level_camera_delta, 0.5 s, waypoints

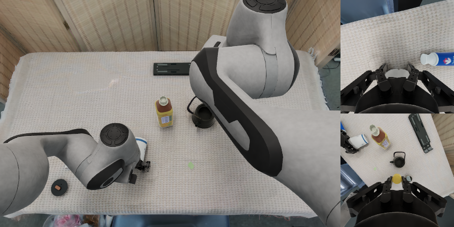R 151 584 306, 0 100 0, 54 0 84, 28. L -151 837 128, -1 100 -10, -98 1 20, 65. Camera 855, -1 92 39, 100 2 0

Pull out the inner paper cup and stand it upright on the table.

R500500500500500500472 L500498497500501500501
